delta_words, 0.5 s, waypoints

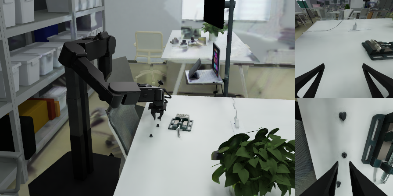R 62 757 1714, 2 99 16, 99 0 -14, 28. L 140 731 1978, 89 35 -30, -32 0 -95, 99. Camera 813, 0 34 94, 100 0 0

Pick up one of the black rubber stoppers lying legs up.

R right 2 down 36 tipnear 1 ccw 1 open 1 L left 1 down 2 near 1
